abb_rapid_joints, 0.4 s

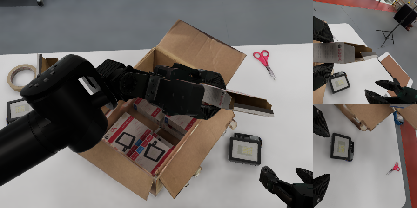R joints 53 -41 -33 -149 -83 39 -43, 321 -333 139, 70 -5 -71, -18 -98 -10, 72. L joints -66 22 -68 -102 7 21 -48, 454 -189 283, 8 -81 -57, -74 33 -58, 37. Camera 156 -13 838, 48 -7 -88, -14 -99 0
T_ROB_R: MoveAbsJ [52.7,-40.7,-32.8,-149.4,-83.0,38.6,-42.5], vmax, fine, tool0;
T_ROB_R: g_MoveTo 71.7;
T_ROB_L: MoveAbsJ [-65.8,22.3,-67.8,-102.1,7.4,21.2,-48.1], vmax, fine, tool0;
T_ROB_L: g_MoveTo 37.0;

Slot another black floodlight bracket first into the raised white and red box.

T_ROB_R: MoveAbsJ [41.2,-38.1,-9.4,-143.9,-66.5,32.9,-49.7], vmax, fine, tool0;
T_ROB_R: g_MoveTo 87.8;
T_ROB_L: MoveAbsJ [-67.7,22.6,-63.9,-94.2,13.8,20.5,-54.8], vmax, fine, tool0;
T_ROB_L: g_MoveTo 19.9;
